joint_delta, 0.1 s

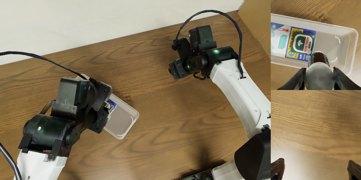R joints -4 102 87 -48 -6 -15, 434 -264 167, 43 7 -90, 19 -98 2, 72. L joints -27 89 88 -62 7 13, 323 64 234, 34 -30 -89, -66 -75 0, 29. Camera 154 -2 776, 35 -10 -93, -28 -96 0

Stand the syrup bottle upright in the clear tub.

R435528511516476462501 L449528539505528541471
